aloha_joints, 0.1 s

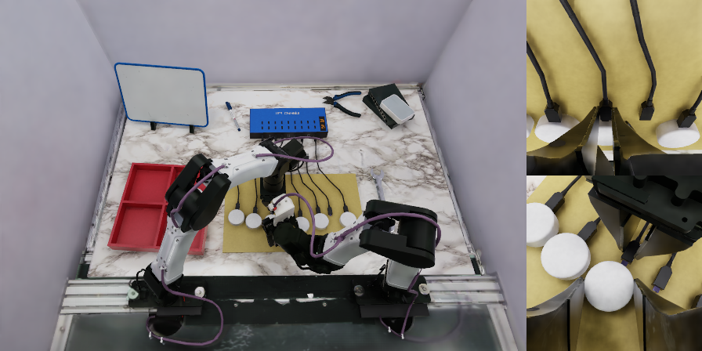R joints 71 102 28 44 38 19, 200 12 30, 79 44 -42, 49 -87 1, 48. L joints -47 123 90 -54 -2 -47, 257 12 25, 7 1 -100, 0 -100 -1, 11. Camera -162 41 962, 49 0 -87, -1 -100 0
[-0.814, 2.147, 1.570, -0.945, -0.039, -0.812, 0.13, 1.239, 1.789, 0.484, 0.760, 0.668, 0.337, 0.56]

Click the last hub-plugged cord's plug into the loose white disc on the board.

[-0.819, 2.145, 1.565, -1.006, 0.005, -0.806, 0.00, 1.235, 1.788, 0.482, 0.748, 0.682, 0.341, 0.41]
